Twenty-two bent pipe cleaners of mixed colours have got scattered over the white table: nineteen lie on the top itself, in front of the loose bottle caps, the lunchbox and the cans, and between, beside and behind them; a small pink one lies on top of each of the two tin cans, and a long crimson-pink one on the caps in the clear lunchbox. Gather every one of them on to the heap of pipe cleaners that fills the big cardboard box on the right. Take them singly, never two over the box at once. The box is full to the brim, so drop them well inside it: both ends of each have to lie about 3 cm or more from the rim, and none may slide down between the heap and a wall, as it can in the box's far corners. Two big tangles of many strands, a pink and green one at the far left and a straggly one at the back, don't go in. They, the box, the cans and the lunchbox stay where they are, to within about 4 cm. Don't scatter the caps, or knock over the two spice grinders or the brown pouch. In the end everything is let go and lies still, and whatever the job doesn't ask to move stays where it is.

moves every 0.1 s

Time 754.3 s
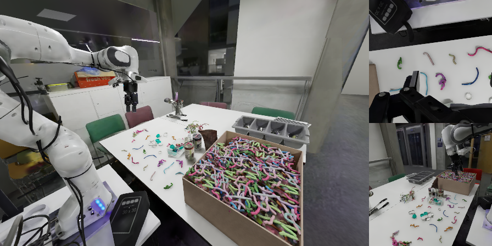C524 R419558422492594468433518572088e361488343

R499508499500500500494
R499515498500500500494
R499540497502497499484
R498560497504494499488
R497588497509485499477
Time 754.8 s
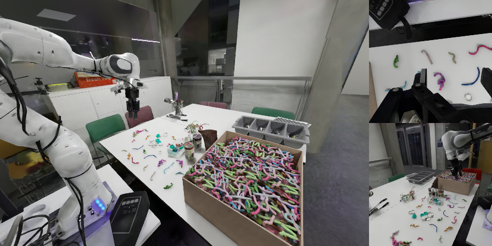C524 R420570423493595470430517570069e361488343

R496607495513478498486
R494615493516473499479
R493615490518470499489
R493612491519471501491
R494610493518472502500
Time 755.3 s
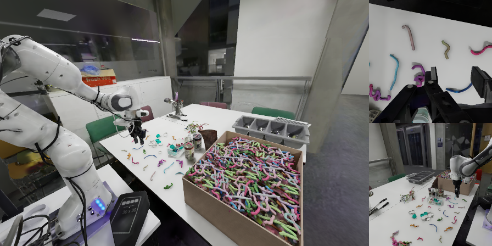C524 R420613422502599489411507545047e364487344

R495599495514478503500
R496589497509484503500
R498567500504490503500
R499551503502494503500
R501530504500497502500
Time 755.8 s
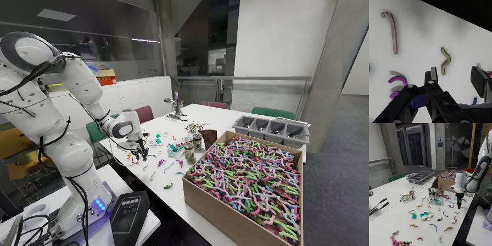C524 R418641420501600500405501530047e379485361

R502515505
R503505506
R504500507
R503498506
R502499504
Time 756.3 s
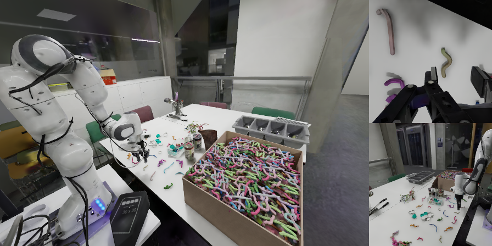C524 R419644421501600499404501529047e383486367

hold
hold
hold
hold
hold
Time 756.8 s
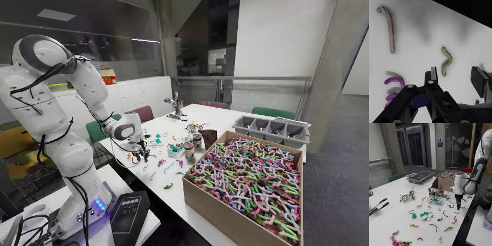C524 R419644421500600500404501529047e384486368

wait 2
R500505500
R501511500
R501523500
R502533501500499500500
R501536500
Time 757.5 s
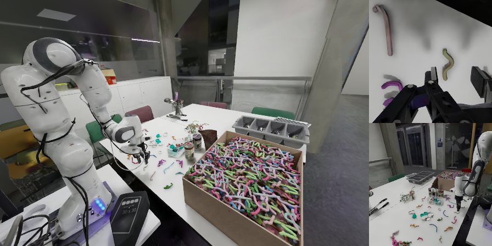C524 R419649421501600500404501529047e387487373

R501535500
R501528501
R501522502
R501515502
R501510502
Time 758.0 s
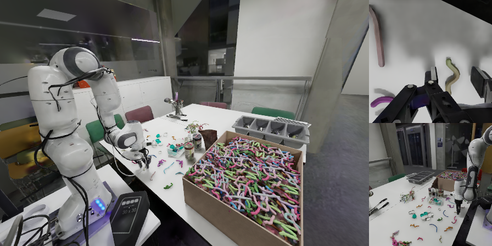C524 R419658421500600499404500529047e395492385

R501505502
R501502502
hold
hold
R500500501501500500460
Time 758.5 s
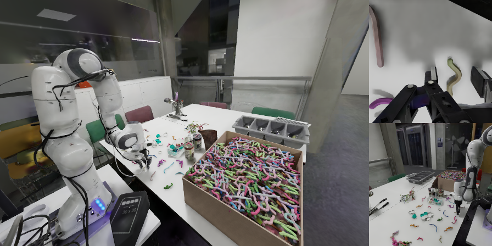C524 R419659422500600499404500529045e396493386

R499500500501500500460
R499500500501500500460
R500501498500500501467
R501501496500501501477
R500500500500500500486
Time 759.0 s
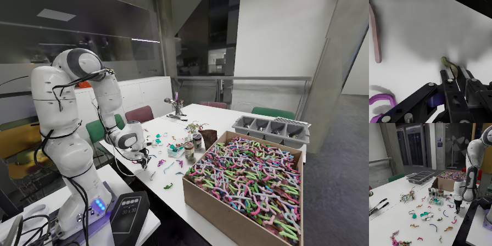C524 R419658423501600500404500528011e396493386

R500500500500500500490
R499500501500500500490
R499500501500500500490
R500493500
R501486499
R509468494
R517452489
R531433478
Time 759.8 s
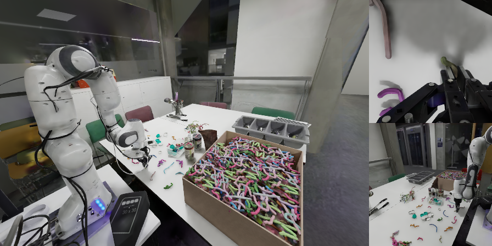C524 R422653422500600500404500528010e393490380

R541420470
R549415461
R552416456
R555421454
R557426453
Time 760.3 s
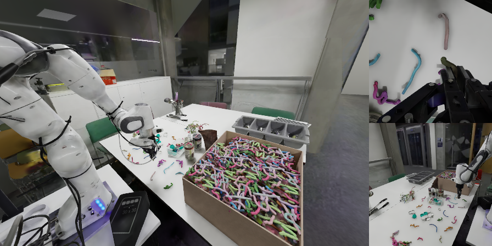C524 R443627410500600501404500529010e377485354

R560432452
R562437452
R564442451
R566446451497499501490
R569451450497499501490
